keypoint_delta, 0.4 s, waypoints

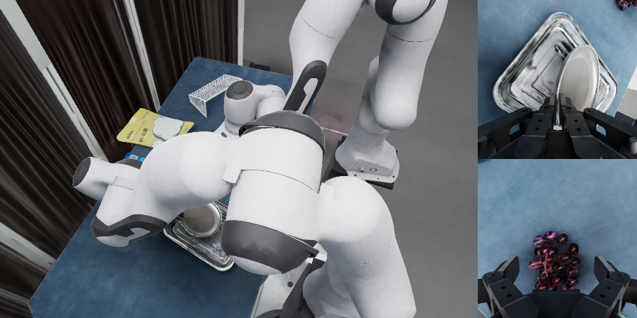R 4 902 617, 0 100 0, -62 0 78, 85. L -179 868 398, 49 87 8, 85 -50 14, 4. Camera 965, 0 82 57, 100 0 0

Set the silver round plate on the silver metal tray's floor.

R498540499500500498500500498 L495530500496502499504498501
